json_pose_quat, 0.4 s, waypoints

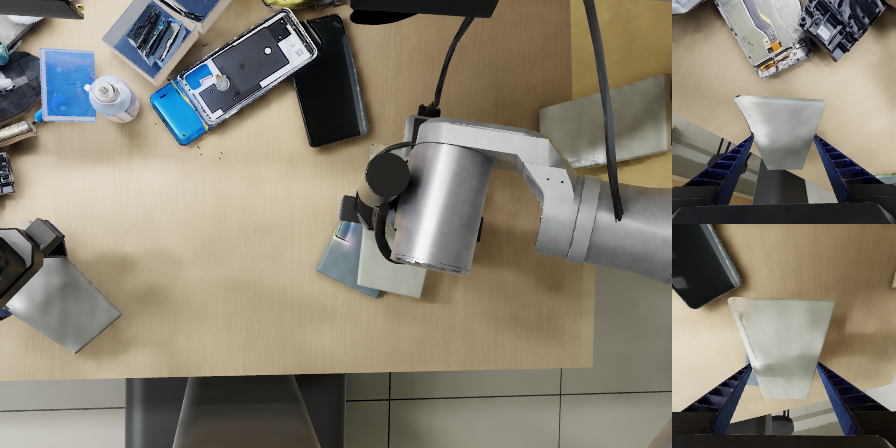R 266 -206 64, -3 -13 -99, -14 -98 14, 95. L 187 236 49, -12 -13 -98, 74 -67 0, 91. Camera 286 6 859, -3 -16 -99, 2 -99 16
{"right": {"position": [0.266, -0.206, 0.064], "rotation": [0.067, 0.995, -0.069, -0.012], "gripper": 0.095}, "left": {"position": [0.187, 0.236, 0.049], "rotation": [0.035, 0.910, 0.406, -0.079], "gripper": 0.091}}

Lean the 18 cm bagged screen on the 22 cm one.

{"right": {"position": [0.297, -0.255, 0.094], "rotation": [0.179, 0.951, -0.223, 0.118], "gripper": 0.060}, "left": {"position": [0.186, 0.236, 0.048], "rotation": [0.035, 0.909, 0.407, -0.080], "gripper": 0.060}}
